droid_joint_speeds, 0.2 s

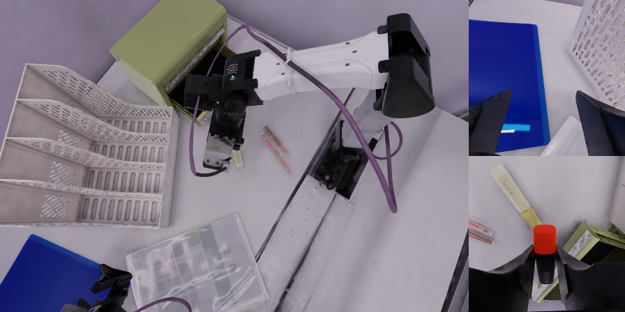R joints 25 96 72 -58 -10 -86, 302 -169 106, 6 22 -97, 92 37 13, 26. L joints 4 86 12 63 2 -7, 359 320 96, 98 2 -19, 5 -99 12, 87. Camera 150 21 736, 14 -21 -97, -85 -53 -1

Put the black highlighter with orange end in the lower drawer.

[-0.52, 0.15, 0.28, 0.10, 0.10, 0.08, 1.00, 0.00, 0.00, 0.00, 0.00, 0.00, 0.00, 0.00]
